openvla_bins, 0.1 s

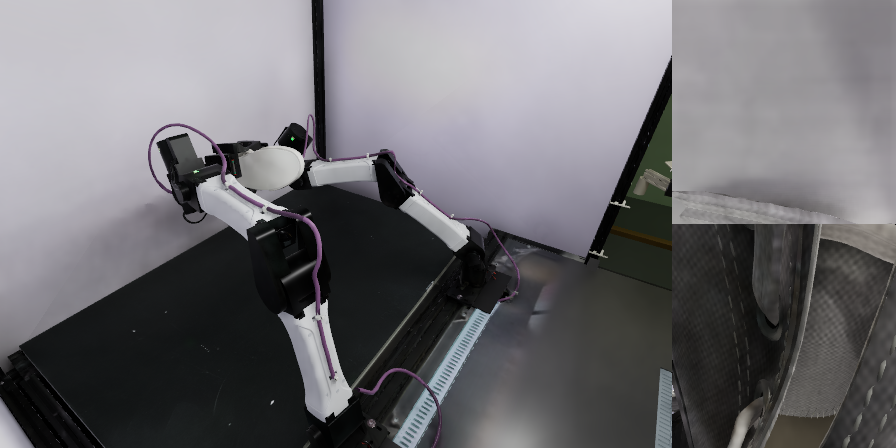R -227 -121 904, -45 33 -83, -8 -94 -33, 67. L -199 -119 887, 43 -32 84, -12 -95 -30, 87. Camera 740, -1 -84 -54

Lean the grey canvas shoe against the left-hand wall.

128 128 128 128 128 128 75 128 128 128 128 128 128 255
